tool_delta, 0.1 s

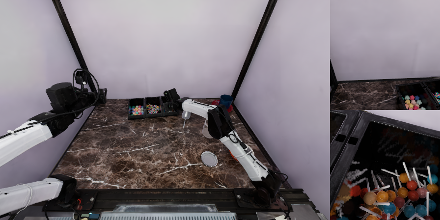R 22 601 758, -24 64 73, 92 -9 37, 5. L -337 328 536, 6 12 99, 100 -3 -6, 94. Camera 651, 0 64 76, 100 0 0

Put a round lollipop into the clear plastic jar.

R498501500499499499495 L500500500
